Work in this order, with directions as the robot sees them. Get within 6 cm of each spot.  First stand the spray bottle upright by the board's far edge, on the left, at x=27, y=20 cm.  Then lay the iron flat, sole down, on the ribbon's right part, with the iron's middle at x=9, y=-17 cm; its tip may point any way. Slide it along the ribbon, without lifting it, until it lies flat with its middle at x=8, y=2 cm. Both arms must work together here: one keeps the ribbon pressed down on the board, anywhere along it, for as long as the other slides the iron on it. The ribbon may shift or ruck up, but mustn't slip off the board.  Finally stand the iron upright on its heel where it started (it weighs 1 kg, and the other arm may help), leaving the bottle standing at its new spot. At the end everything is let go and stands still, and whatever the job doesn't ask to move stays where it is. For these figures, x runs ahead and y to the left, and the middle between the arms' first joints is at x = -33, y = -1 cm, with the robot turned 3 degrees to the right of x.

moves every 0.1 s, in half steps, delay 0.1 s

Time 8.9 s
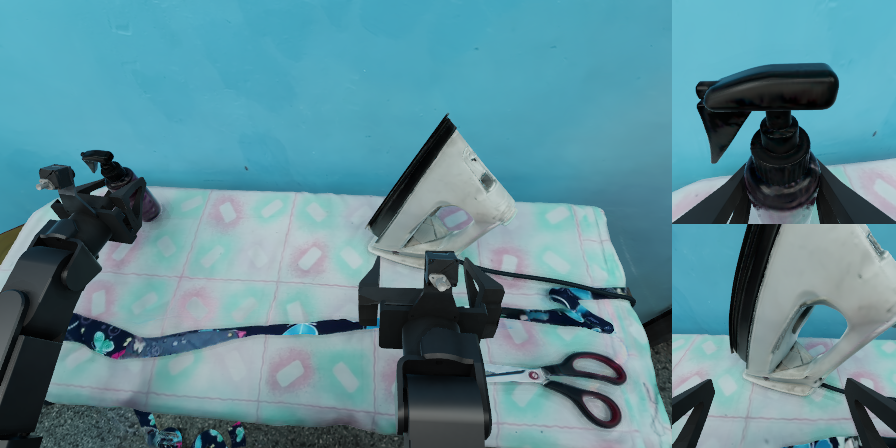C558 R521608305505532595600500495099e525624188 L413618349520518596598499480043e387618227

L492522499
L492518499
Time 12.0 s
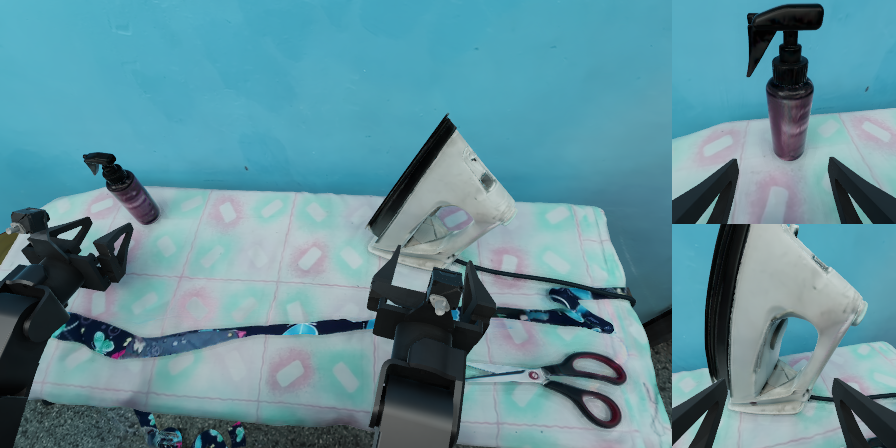C558 R526607305528514595595509471077e513626186 L406623329519530593598500480068e381621209

R502534500515526507485 L455504395484500505494
R504532500517528507491 L455506395484500503500
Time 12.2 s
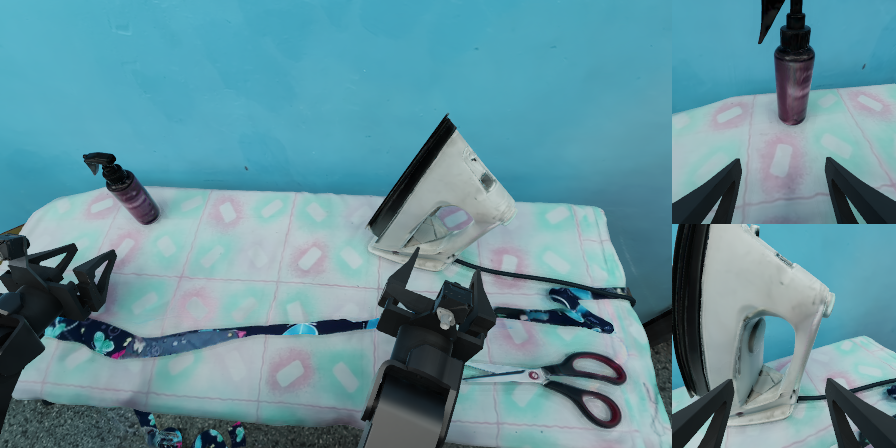C558 R529609304538508592591513461067e510626187 L402626319518537591598500480063e378620200

R502532500513526509488e477500518 L461502406486500503500
R510530499511524507493e499500520 L466502420488500505500
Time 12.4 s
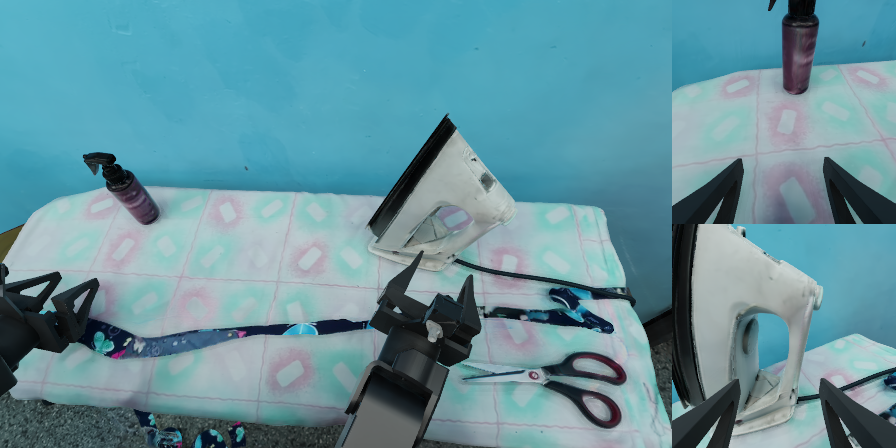C558 R529612303548504588586520452058e505626187 L398628308518544588598499480061e374619191

R501510510508512499493 L476496446494500502500
R499506510504508502500 L481494463496500502500
